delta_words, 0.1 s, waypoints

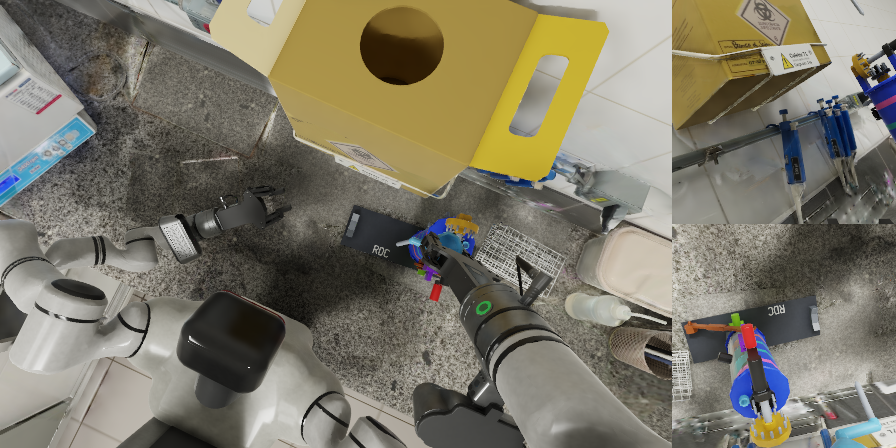R 138 470 19, 0 91 42, -88 -20 43, 38. L -112 765 133, 95 -14 28, 31 44 -84, 32. Camera 933, 0 99 11, 100 0 0

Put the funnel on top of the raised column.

R right 11 up 8 near 5 tipnear 1 cw 2 tipleft 1 close 38 L down 1 tipnear 1 open 1
